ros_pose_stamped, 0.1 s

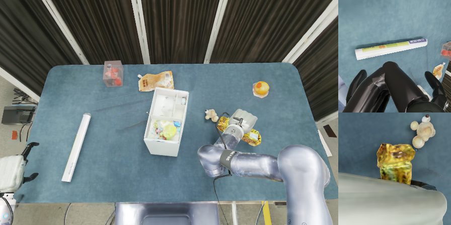R 459 -283 128, 0 11 -99, 92 -38 -5, 36, tips -20 102 109, -42 133 131, -36 79 73, -54 75 74, -70 76 61. L 309 455 193, 41 -24 -88, 89 -8 44, 98, tips 25 77 129, 39 163 131, 40 84 70, 54 79 61, 67 79 52. Camera 203 -17 854, 40 1 -91, 1 -100 0
right_pose: {position: {x: 0.4590, y: -0.2827, z: 0.1283}, orientation: {x: -0.830, y: -0.554, z: -0.029, w: 0.048}}
right_gripper: {position: 0.0358}
right_thumb: {thumb_x: -0.0204, thumb_y: 0.1019, thumb_z: 0.1089}
right_index: {index_x: -0.0420, index_y: 0.1328, index_z: 0.1308}
right_middle: {middle_x: -0.0361, middle_y: 0.0794, middle_z: 0.0731}
right_ring: {ring_x: -0.0544, ring_y: 0.0753, ring_z: 0.0742}
right_little: {little_x: -0.0697, little_y: 0.0761, little_z: 0.0612}
left_pose: {position: {x: 0.3087, y: 0.4545, z: 0.1929}, orientation: {x: 0.729, y: 0.638, z: 0.081, w: 0.232}}
left_gripper: {position: 0.0980}
left_thumb: {thumb_x: 0.0247, thumb_y: 0.0774, thumb_z: 0.1289}
left_index: {index_x: 0.0394, index_y: 0.1634, index_z: 0.1310}
left_middle: {middle_x: 0.0404, middle_y: 0.0840, middle_z: 0.0700}
left_ring: {ring_x: 0.0541, ring_y: 0.0793, ring_z: 0.0614}
left_little: {little_x: 0.0673, little_y: 0.0793, little_z: 0.0522}

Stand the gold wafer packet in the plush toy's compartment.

right_pose: {position: {x: 0.4701, y: -0.2563, z: 0.1799}, orientation: {x: -0.819, y: -0.554, z: -0.099, w: 0.111}}
right_gripper: {position: 0.0000}
right_thumb: {thumb_x: -0.0205, thumb_y: 0.1018, thumb_z: 0.1092}
